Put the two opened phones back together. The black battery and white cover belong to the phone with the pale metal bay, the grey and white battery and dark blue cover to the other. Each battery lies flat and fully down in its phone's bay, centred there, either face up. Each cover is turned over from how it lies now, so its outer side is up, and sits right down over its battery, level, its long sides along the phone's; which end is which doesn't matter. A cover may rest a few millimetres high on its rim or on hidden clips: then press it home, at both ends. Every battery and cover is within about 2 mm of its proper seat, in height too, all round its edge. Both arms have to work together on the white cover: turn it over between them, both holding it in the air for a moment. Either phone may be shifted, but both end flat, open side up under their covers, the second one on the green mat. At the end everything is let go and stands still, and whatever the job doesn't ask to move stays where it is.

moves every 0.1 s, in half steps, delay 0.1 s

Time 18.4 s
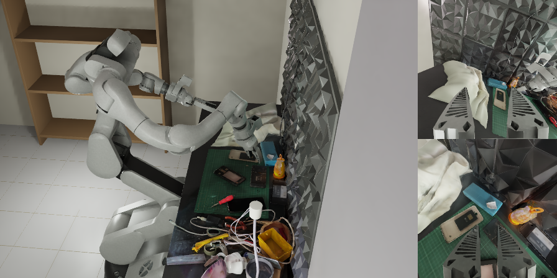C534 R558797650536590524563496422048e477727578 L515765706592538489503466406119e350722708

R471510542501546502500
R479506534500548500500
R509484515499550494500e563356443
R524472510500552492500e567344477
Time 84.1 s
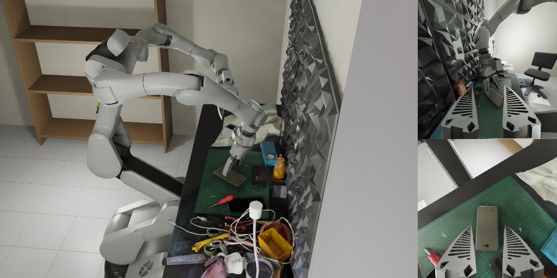C534 R531800633477595521567499574085e488678574 L531757672515535408401500484085e447690777

R521500489503532497500
R525500483503536497500
R527496482505538497500
R526498479505538497500
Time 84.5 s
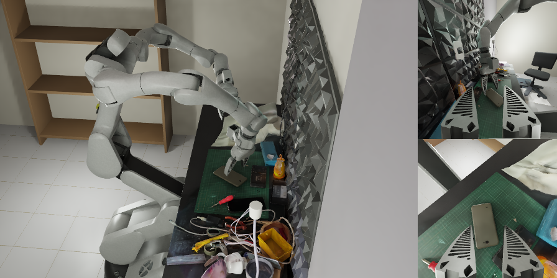C534 R535800632485594530583495556085e486674569 L531757672515535408401500484085e447690777

R526498479503538497500
R525498481503538497500
R526498479505538497500e480500462
R526500479505538497496e480504462
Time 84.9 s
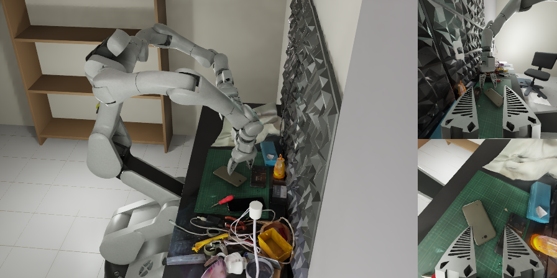C534 R540799629496594535594492532085e483672562 L531757672515535408401500484085e447690777

R525500481504538499500
R523500483504536499500
R525498483505536497500
R525498483503538497500
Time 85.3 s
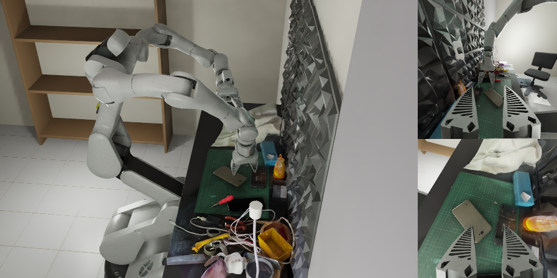C534 R545799626507592539599490505081e480671556 L531757672515535408401500484085e447690777

R525498483503538497500
R523498483505536497500e482510473
R523500481505536497500e482516473
R519506480504538499500
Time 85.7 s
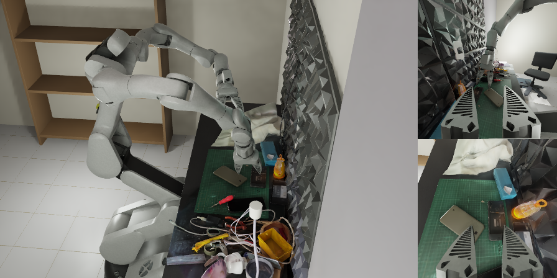C534 R551797624520590539597488478081e477672552 L531757672515535408401500484085e447690777

R515508481504536501500
R517506481504536499500
R519506482502536499500
R516508483502536499500
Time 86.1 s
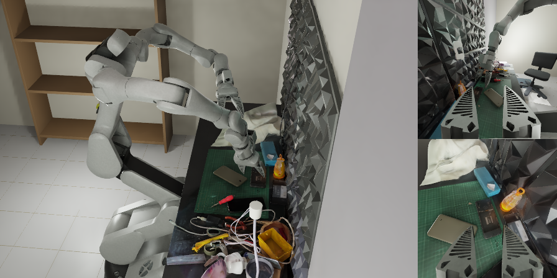C534 R556797621531588535587488453081e474674549 L531757672515535408401500484085e447690777

R516508483504536499500e489528485
R514510483504536499500e489532485
R512514478504536501500
R511514480504536501500
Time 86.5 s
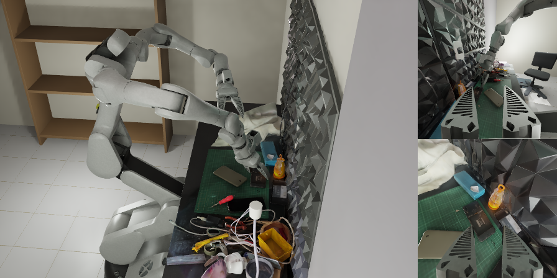C534 R560797619541586529572489431081e473678547 L531757672515535408401500484085e447690777

R514510483504536499500
R514510485504534499500
R517508488504534499500
R517510488504536499500
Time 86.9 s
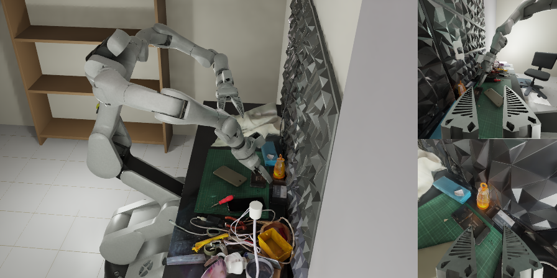C534 R565797616549585520551490415081e473682547 L531757672515535408401500484085e447690777

R517510488505536497500e500540500
R517512488505534497500e501542502
R510520484506536499500
R514516485506536499500
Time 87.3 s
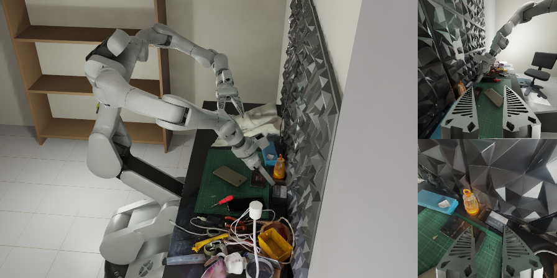C534 R569798613555583510527493404081e474688548 L531757672515535408401500484085e447690777

R517514488504536499500
R517514488504534499500
R515514491504530499500
R510514492502522499500
